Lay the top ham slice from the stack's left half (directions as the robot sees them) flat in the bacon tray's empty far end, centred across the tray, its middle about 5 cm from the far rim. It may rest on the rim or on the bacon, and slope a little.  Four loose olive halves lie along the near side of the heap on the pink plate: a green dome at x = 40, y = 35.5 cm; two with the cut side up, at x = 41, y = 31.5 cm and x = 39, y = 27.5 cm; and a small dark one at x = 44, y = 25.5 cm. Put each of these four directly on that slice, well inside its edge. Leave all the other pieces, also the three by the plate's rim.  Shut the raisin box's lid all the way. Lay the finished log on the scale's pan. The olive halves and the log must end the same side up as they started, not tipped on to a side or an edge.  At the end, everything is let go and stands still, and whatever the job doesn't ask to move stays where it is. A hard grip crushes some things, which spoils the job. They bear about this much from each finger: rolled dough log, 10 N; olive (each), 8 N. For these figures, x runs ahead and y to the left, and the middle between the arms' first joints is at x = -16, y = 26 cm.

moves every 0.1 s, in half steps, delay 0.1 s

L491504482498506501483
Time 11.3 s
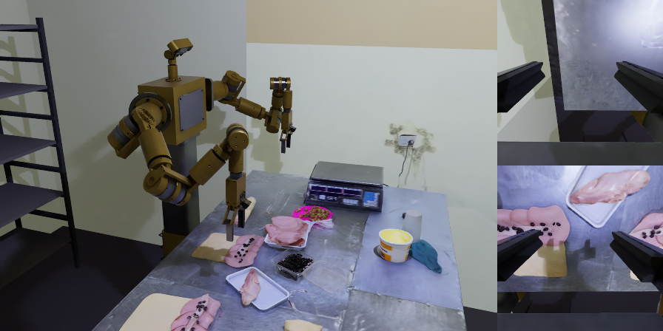C520 R490690595499600500465499406091e444638577 L553689829499600500467499406092e540642872

L484508472498512501483
L470514447496522501488e508488493
L461518427494530500500e510486486
L458520419493536498500
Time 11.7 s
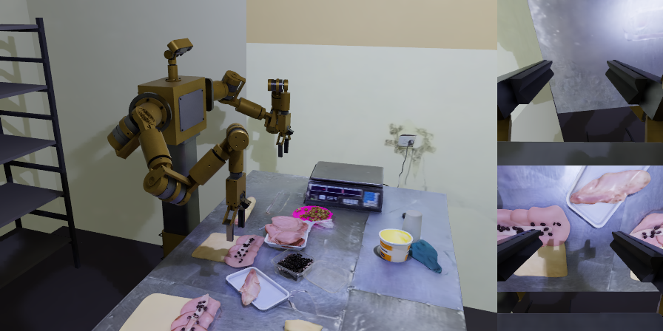C520 R490690595499600500465499406091e444638577 L548691818499600496456495410073e541642868

L450522403492540501500
L443524395491542499500
L442524393490542497500
L442526393491542499500e497516427
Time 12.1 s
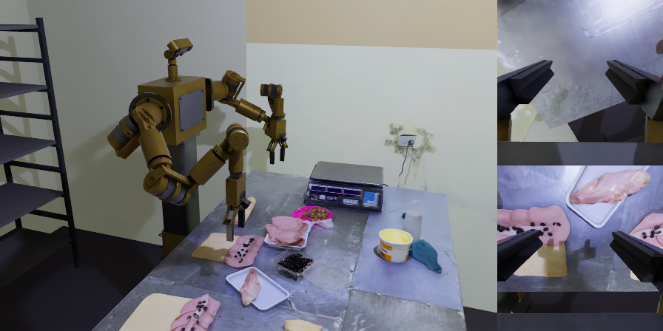C520 R490690595499600500465499406091e444638577 L538695796498599489431491428073e542645856

L445526394491542499500e491516427
L446524396492540496500
L442524393490540497500
L443526395490542495500
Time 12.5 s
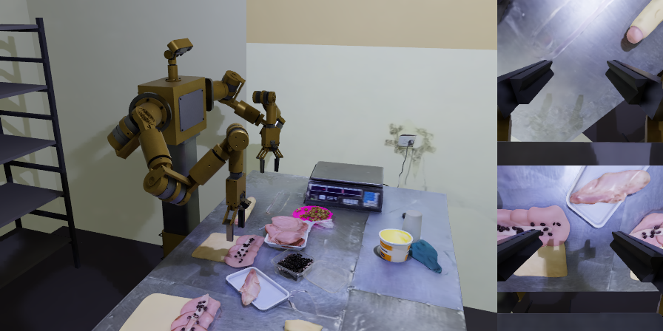C520 R490690595499600500465499406091e444638577 L526699771496598482412488454073e540648839

L444526399491540493500
L444526397491540493500e468518429
L445526394489540493500e465516432
L441528396490538495500
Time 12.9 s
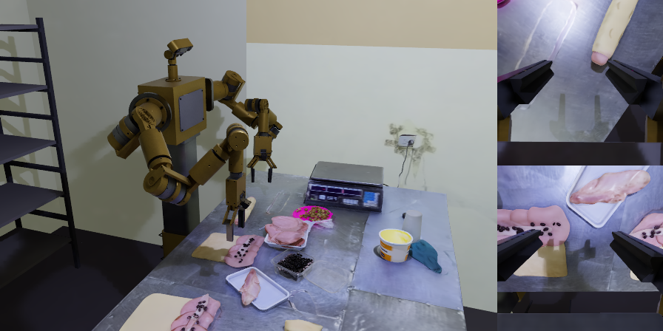C520 R490690595499600500465499406091e444638577 L515703747495596474401491485073e535650824

L444528399491538493500
L452524409493534492500
L456522418493530492500
L470516441494522494500
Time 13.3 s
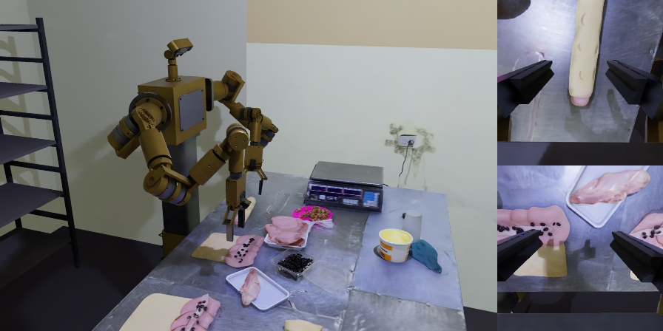C520 R490690595499600500465499406091e444638577 L503708725492595468401497514073e530650812

L478514461497516497500
L492510484499508498500
L503506501
L504504505
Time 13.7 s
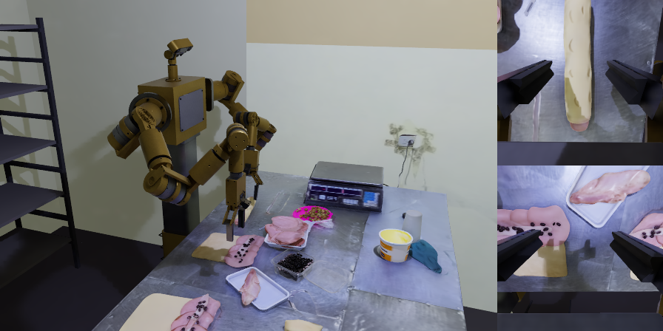C520 R490690595499600500465499406091e444638577 L498710717491594466403500524073e527649807

L505506507
L505506507
L503504503
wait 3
L501514497
L503530490500496500500
L501534491
L497532492
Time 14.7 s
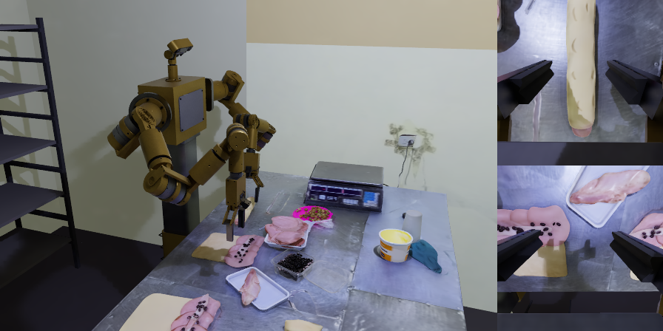C520 R490690595499600500465499406091e444638577 L500713715493594466403500523073e526651807

L497530492
L497528492
L497526492
L497526492
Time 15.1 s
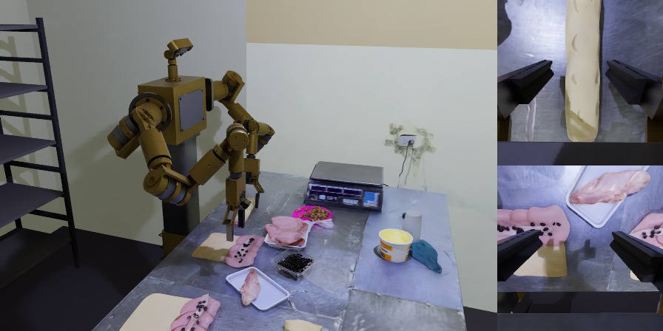C520 R490690595499600500465499406091e444638577 L500720714493594466402500522073e524653808

L499516496
L497504499
hold
hold
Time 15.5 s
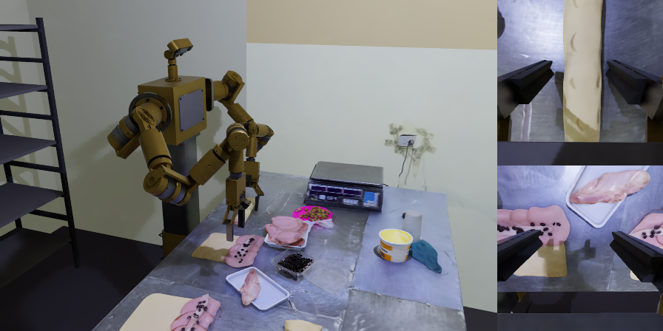C520 R490690595499600500465499406091e444638577 L499722713493594466402500522073e523653808

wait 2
L500500500500500500474
L500500500500500500474
L500500500500500500484
hold
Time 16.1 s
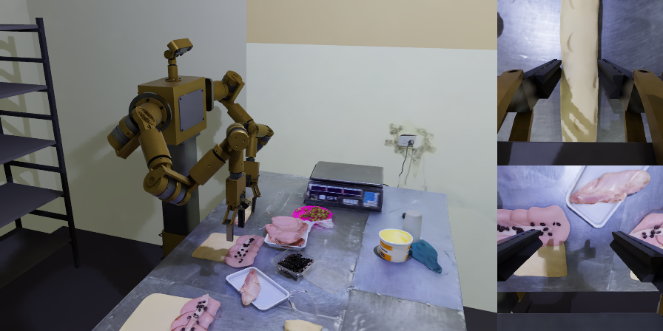C520 R490690595499600500465499406091e444638577 L499722713492594466402500522049e523653807

hold
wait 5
L500500500500500500504
hold
hold
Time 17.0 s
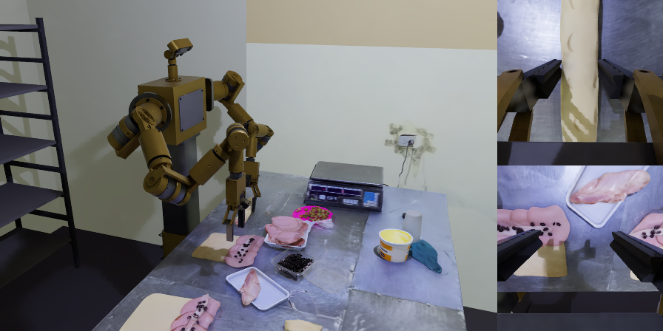C520 R490690595499600500465499406091e444638577 L499722713492594466402500522050e523653807

hold
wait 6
L500500500500500500495
L500500500500500500495
hold
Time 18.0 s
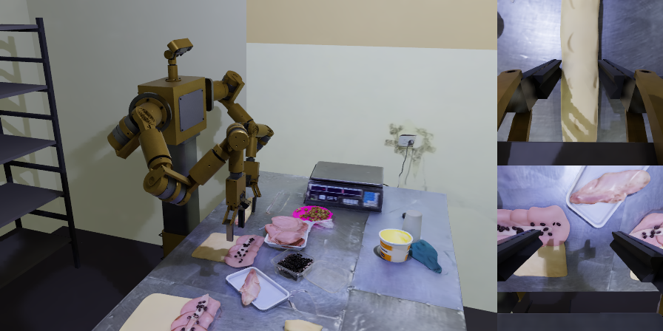C520 R490690595499600500465499406091e444638577 L499722713492594466402500522050e523653807

hold
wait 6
L502480499500498500500
L500460500500494500500
L501452497500494500500
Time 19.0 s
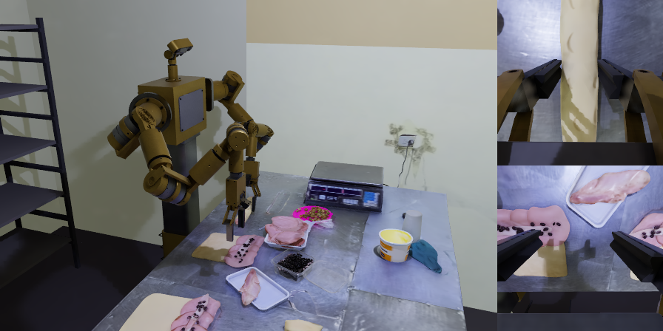C520 R490690595499600500465499406091e444638577 L499721714493594467402500521049e524653807

L499450496500494500500
L501470496
L499490496
hold
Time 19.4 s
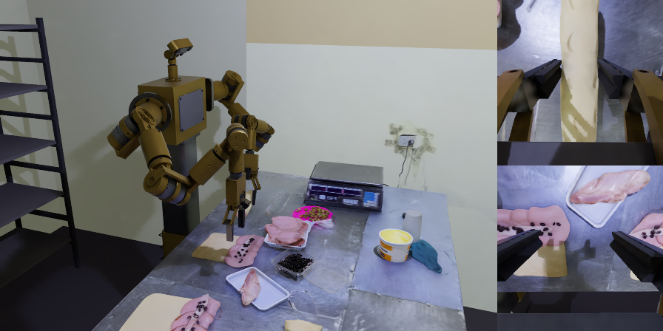C520 R490690595499600500465499406091e444638577 L499713714494594467401500517049e524650804

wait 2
L510484505500496500500
L522468509502490499500
L540444515502480499500
L553424523502474499500
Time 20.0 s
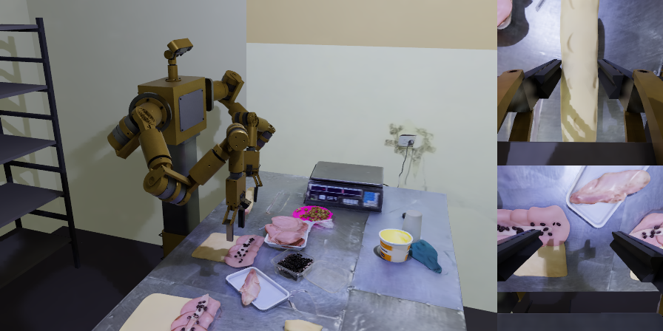C520 R490690595499600500465499406091e444638577 L503709716496595468401500511049e526648804

L572416529502470499500
L585414535502468499500
L600434541499472498500
L609454548499476498500
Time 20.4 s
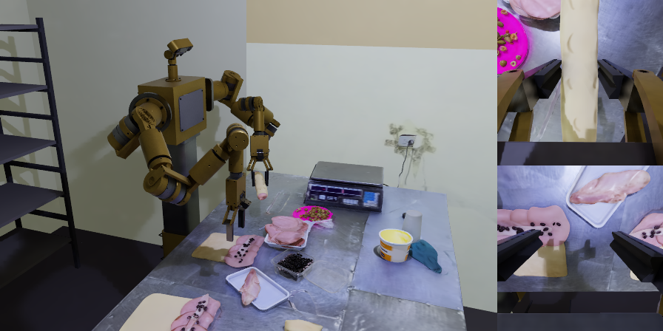C520 R490690595499600500465499406091e444638577 L518692723503595470401500489049e532640804

L616472556500478500500
L620482555499478498500
L624488560499476498500
L619488559500478500500
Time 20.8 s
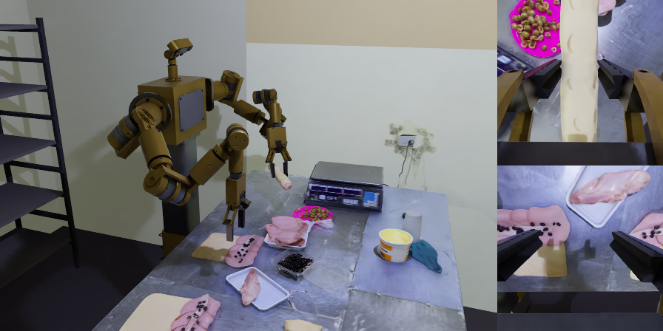C520 R490690595499600500465499406091e444638577 L541686734508595470404500473049e540636815

L619490559500478500500
L619490559500478500500
L618494562500480500500
L617494560499480498500
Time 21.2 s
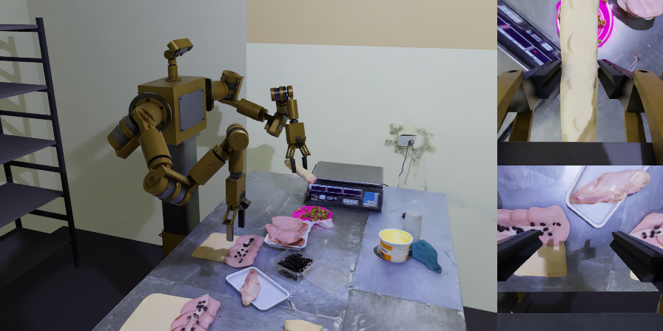C520 R490690595499600500465499406091e444638577 L566685746513595472409500459049e546633826

L618496562499480498500
L617498560497480499500
L618502562497480499500
L618504562500482500500
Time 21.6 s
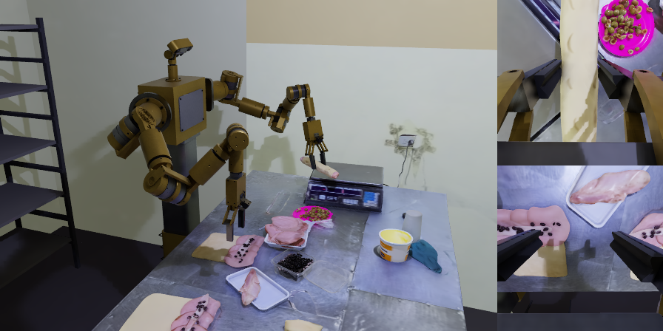C520 R490690595499600500465499406091e444638577 L591684758518595473415500447049e549630835

L615502560500482500500
L615500559497482499500
L599502551497484499500
L587504545498484501500
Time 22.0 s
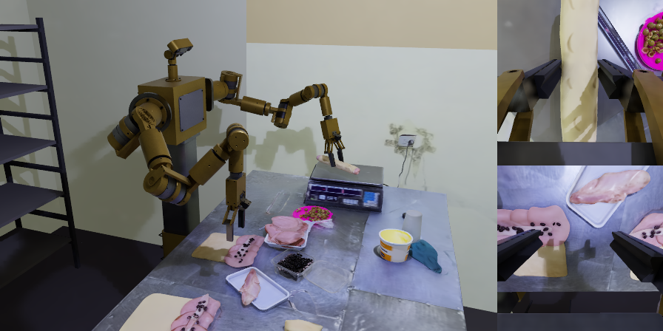C520 R490690595499600500465499406091e444638577 L616685770521594474422500437049e551624838

L558508530500490500500
L535514519500494500500
L518522508
L510526505
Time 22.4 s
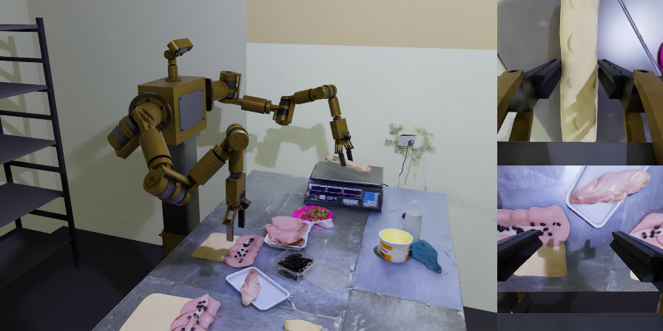C520 R490690595499600500465499406091e444638577 L628688777523594475427500432049e552620836

L503528503
L498528501
L498516501
L498506501
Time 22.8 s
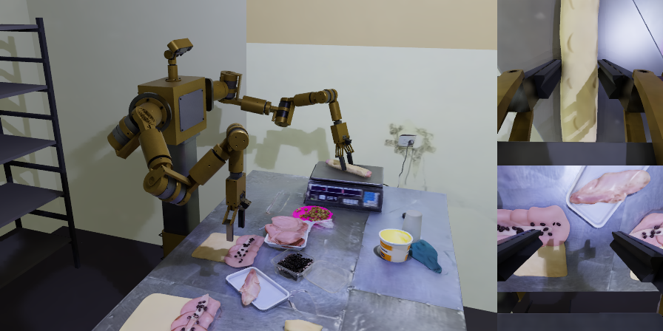C520 R490690595499600500465499406091e444638577 L629693777523594475427500432049e552622836

hold
hold
L500500500500500500522
L502500499500500500522
L500500500500500500515
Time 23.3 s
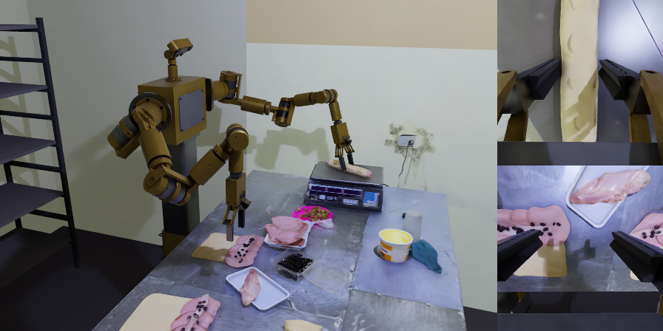C520 R490690595499600500465499406091e444638577 L629693777523594475427500432062e552622836

hold
hold
hold
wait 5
R512504491502506493460 L496482506500500500491
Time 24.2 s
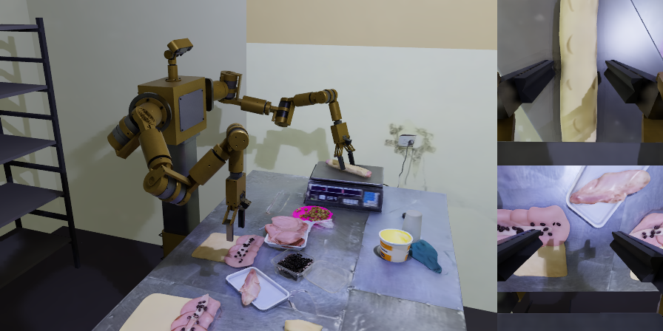C520 R490690595499600500465499406091e444638576 L629693776523594474427500432069e552622836

R526510484504514488460 L491464512500500500491
R538518469506524481460 L484442508499500498493
R548522463508530474460e434510460 L474426505
R559532451511534471460e419516459 L460460459496502495500
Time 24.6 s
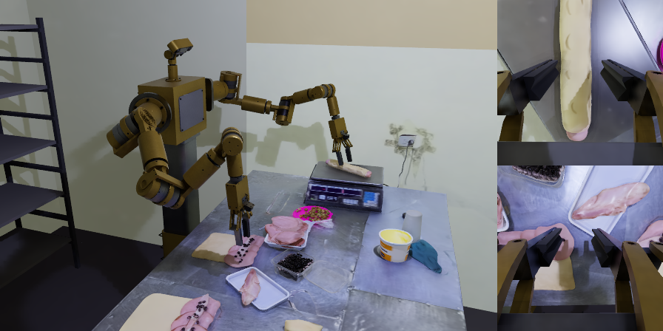C520 R498692592512599504453509412037e438640574 L625685778523594475426500432061e552622838

R567536438514538467471 L446498415494502494500
R574538435519542463491 L432524399494504496500
R576544432523544464500 L432530395494506496500
R576538434530542466500 L430532394494506496500
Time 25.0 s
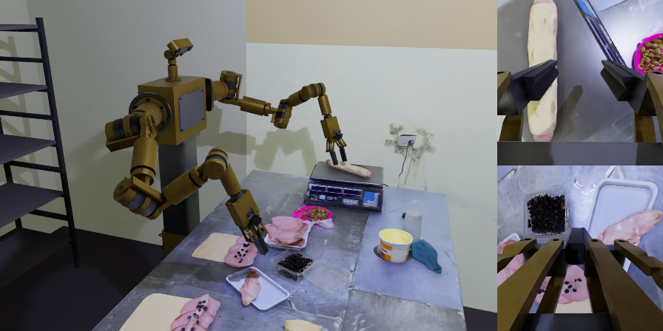C520 R517697580542590508437535431000e422648570 L614682762527592470427500432061e551626836

R578530440536540464500 L429530392492506495500
R578536446536536466500 L428528390494506494500
R574546452537530467500 L427528392494504496500
R566542459534526471500 L426524389494506496500
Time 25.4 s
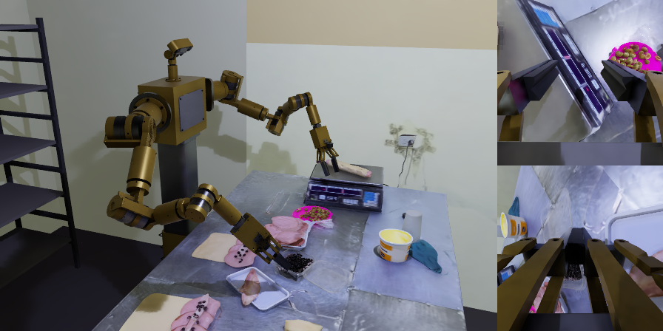C520 R536702565568572512436567463000e416661579 L601688739531588465425499434061e546633827

R554544466534524475500 L426524389494506494500
R543534478526516482500 L426520389494506494500
R533526484519512487500 L425518391494506496500
R518510491510506492500 L426514389494504496500
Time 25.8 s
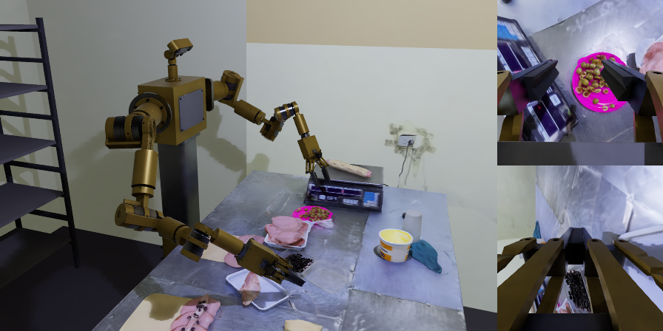C520 R546710558581557514445582487000e419668588 L586692716533585459423500436061e539638815

R503504501 L426512389494504494500
L426514389494506494500
L424520389494506494500
L427528392494504494500
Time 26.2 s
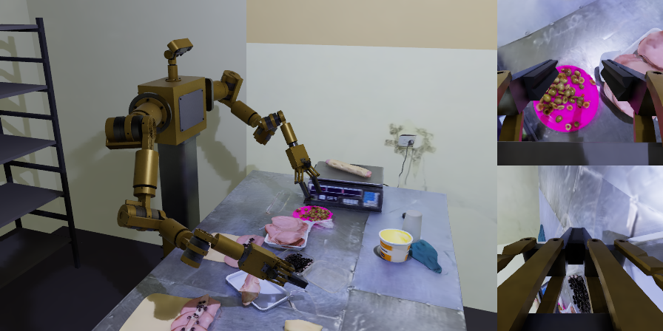C520 R548711558582555515446584491000e420669589 L573694692536581454422500437061e530638800

L426534395494504496500
L434536405494504496500
L440536415496504495500e441480443
L455532440e457476456
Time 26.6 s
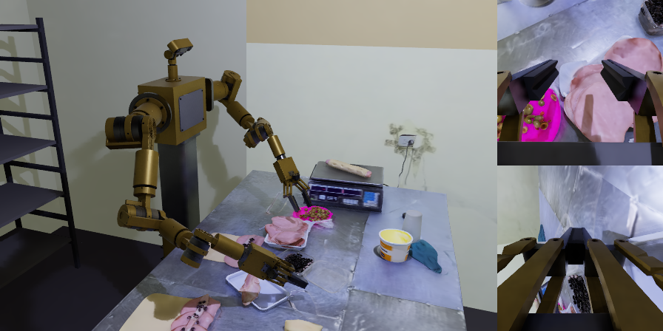C520 R548711558582555515446584491000e420669589 L559702671538578450421499439061e517638787

L472520459499502496500
L486508478
L492504495
hold
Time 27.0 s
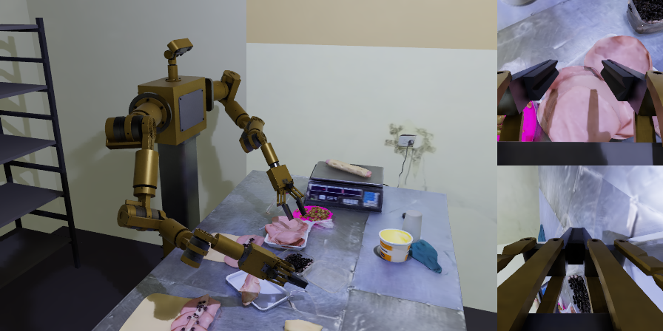C520 R548711558582555515446584491000e421669589 L554705664539576448420500440061e510635781

hold
R510516503
R518530504
R524538508501500497500
R529542509
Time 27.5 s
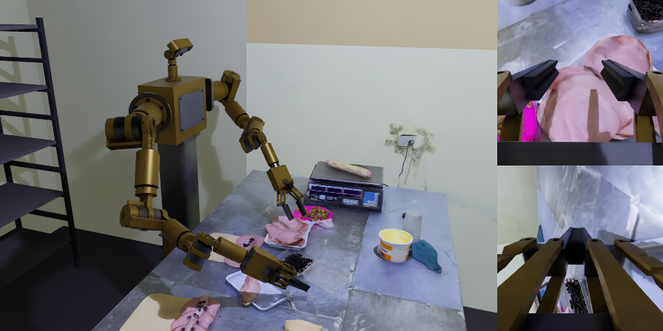C520 R550715558583554514447584490000e423669590 L554706664539576448420500440061e510635781

R529530511
R532514512
R536506512
R536504512
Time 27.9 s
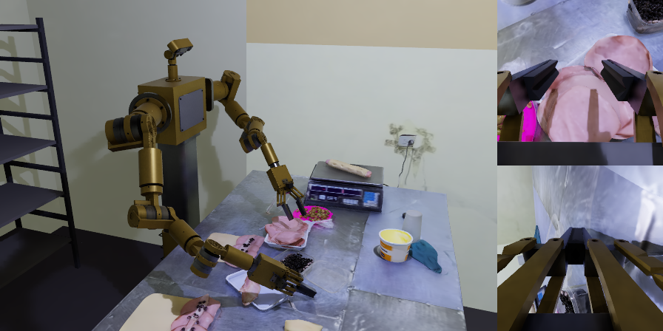C520 R556721559583554514447584490000e429668593 L554706664539576448420500440061e510635781

R527486511501498497500
R518472508
R506454506499496498500
R498438505501494497500
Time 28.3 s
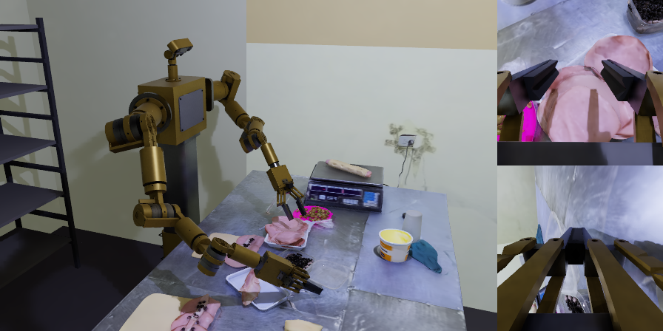C520 R561718562583553516448585490000e432666593 L554706664539576448420500440061e510635781

R489436504499492498500
R484438510499490498500
R474446518499490498500
R468452522499490498500
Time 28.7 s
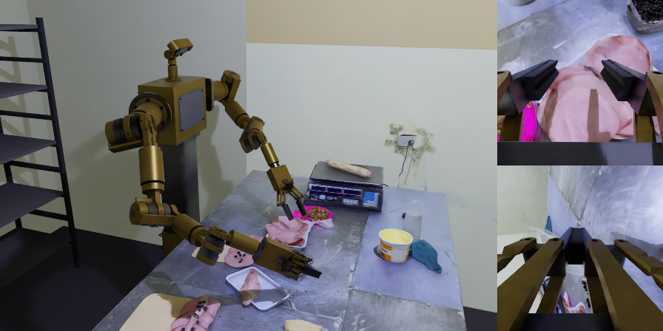C520 R559704565583551522451586487000e430664589 L554706664539576448420500440061e510635781

R458466532499492498500
R453476536500496500500
R449496542
R449506542500498500500
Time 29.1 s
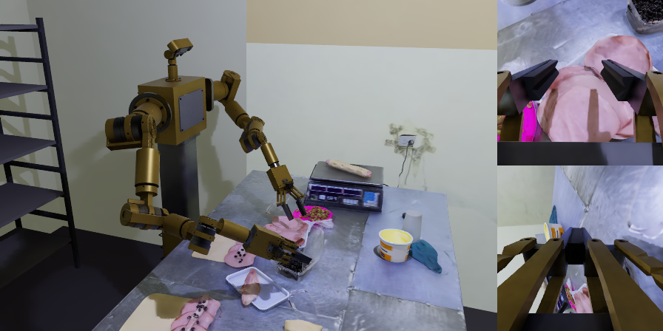C520 R550696572583550526452587484000e422667588 L554706664539576448420500440061e510635781

R454514549498506507500
R457514552497514514500
R465514555495514517500
R474516552494518519500
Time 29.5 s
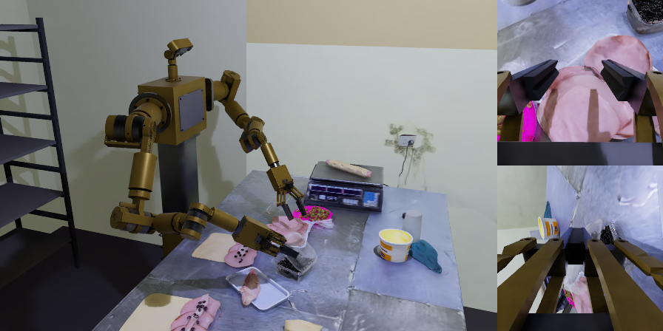C520 R541697582581556520446583487000e413674593 L554706664539576448420500440061e510635781

R484514544494514513500
R490512538498508505500
R493518532500508506500
R494522530500510506500
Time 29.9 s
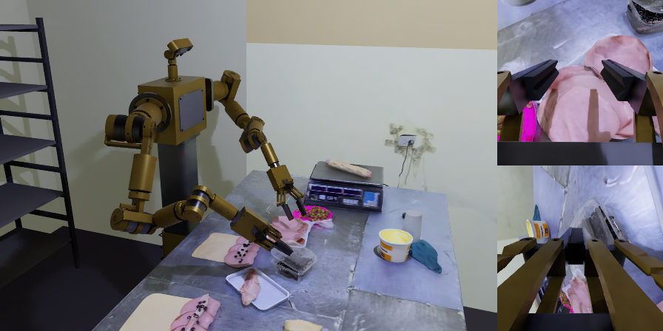C520 R538701590577563510437577491000e411677598 L554706664539576448420500440061e510635781

R494520530500508506500
R494520530500508506500
R499510515
R501502508
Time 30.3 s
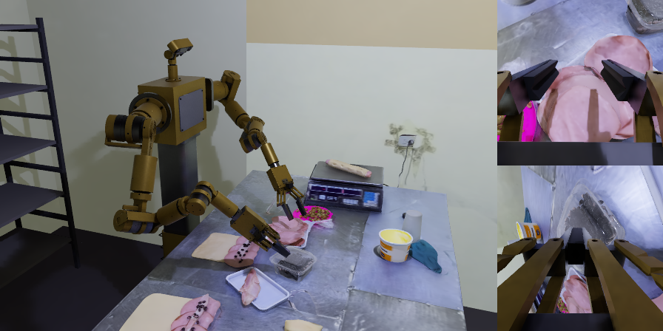C520 R536706595574567505433574495000e411679603 L554706664539576448420500440061e510635781

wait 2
R500502500
R500504500
R500504500
R500504500
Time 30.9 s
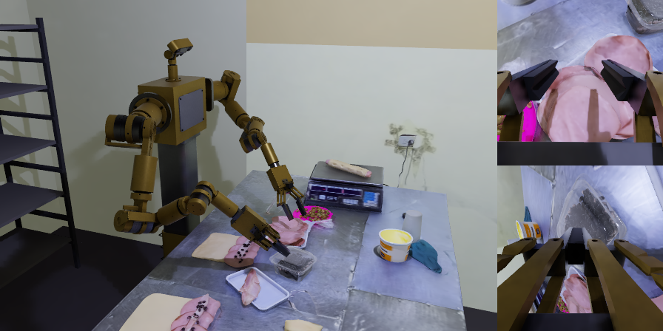C520 R536706596574567506433574495000e411679604 L554706664539576448420500440061e510635781

R500506500
R500506500
R500504500
R498504501
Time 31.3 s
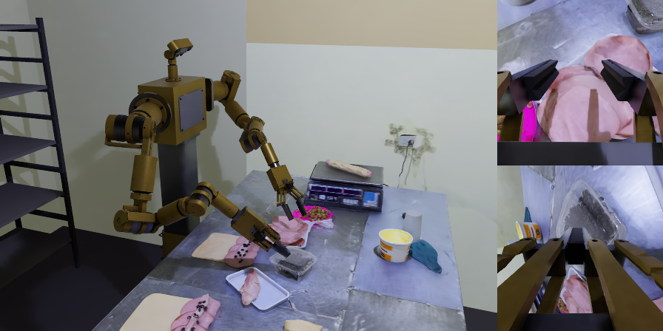C520 R537706596574567505433574495000e411679605 L554706664539576448420500440061e510635781

R498506501
R500506500
R500506500
R500500500
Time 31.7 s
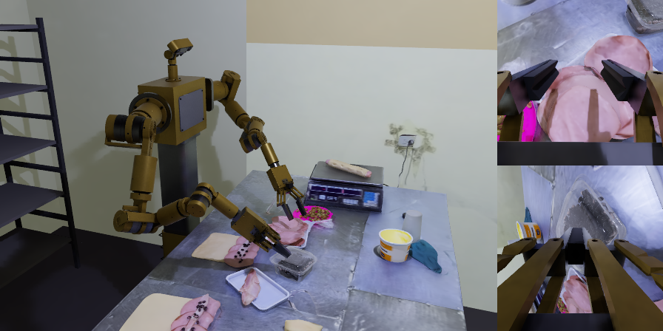C520 R537707596575566505434575495000e411680605 L554706664539576448420500440061e510635781

hold
R500500500
hold
hold
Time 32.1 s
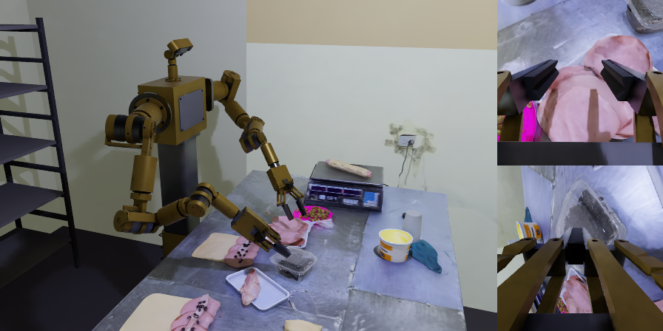C520 R537707596575566505434575495000e411679605 L554706664539576448420500440061e510635781

R500482500
R500464500
R502456506490492497500
R505456513483484495500
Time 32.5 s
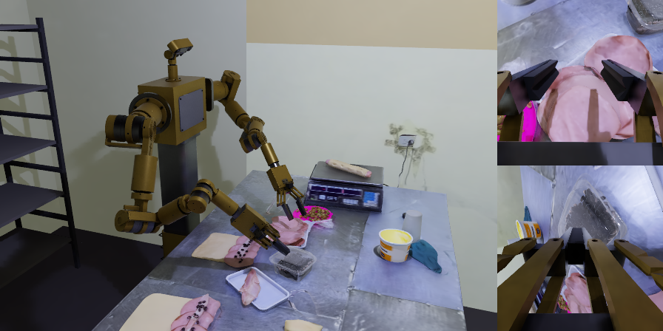C520 R536703597574567506433574494000e412678603 L554706664539576448420500440061e510635781

R503476520468472493500
R502494525454460491500
R497510533453456494500
R499512532450454492500
